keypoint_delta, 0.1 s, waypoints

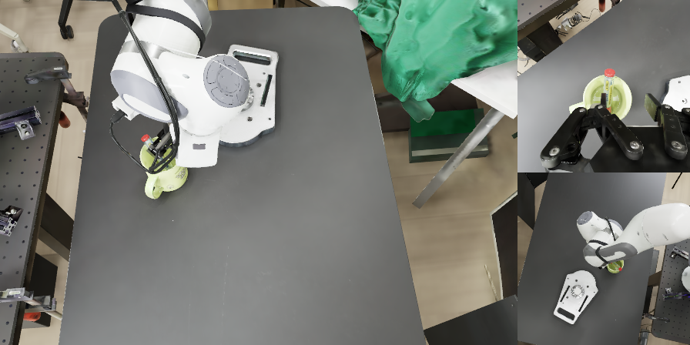R -171 772 458, -40 87 28, 59 1 81, 58. Camera 910, 1 90 44, 100 -1 0

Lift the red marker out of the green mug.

R486496476491495508500494512
